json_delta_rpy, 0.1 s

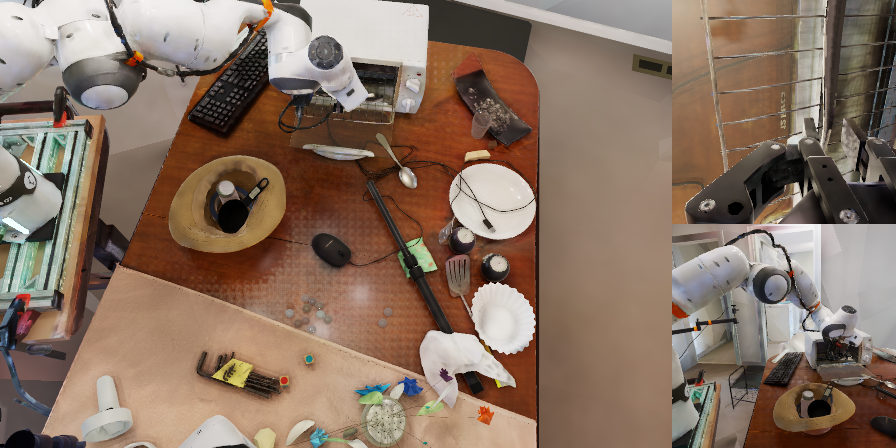R 756 302 91, 17 44 -88, 19 86 47, 25. Camera 660 -554 1078, 4 43 -90, 100 -8 0

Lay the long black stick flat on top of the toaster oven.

{"arm": {"position": {"x": -1.6, "y": -15.0, "z": 9.6}}}
